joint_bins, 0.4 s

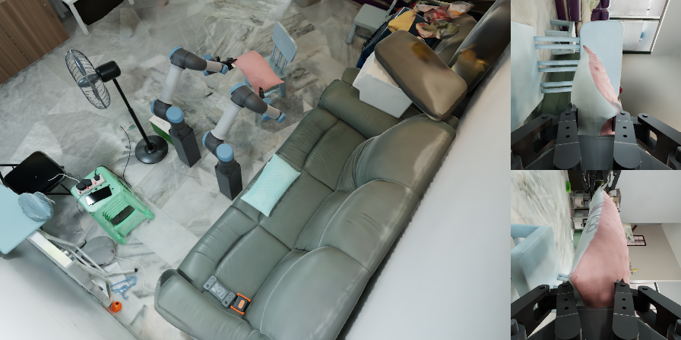R joints -187 -44 99 -55 33 90, 697 8 504, 64 77 0, 1 0 100, 30. L joints -172 -39 86 -47 126 90, 793 353 513, 88 -47 1, 0 0 100, 30. Camera -780 -1187 2771, 34 29 -89, 64 -77 0

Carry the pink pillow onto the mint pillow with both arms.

121 119 141 124 126 128 0 123 123 135 125 128 128 0
